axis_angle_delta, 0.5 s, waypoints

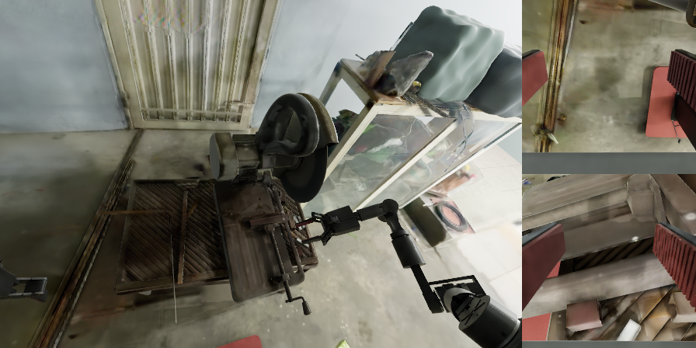R 443 -328 110, 4 88 -48, 99 -11 -12, 67. L 374 469 178, 0 1 -100, 2 -100 -1, 86. Camera 185 111 864, 56 -35 -75, -26 -93 25

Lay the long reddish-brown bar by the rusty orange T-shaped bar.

right position: 8.9 -1.5 1.8; rotation: -0.43 -0.74 0.52 16.6; gripper: 6.9
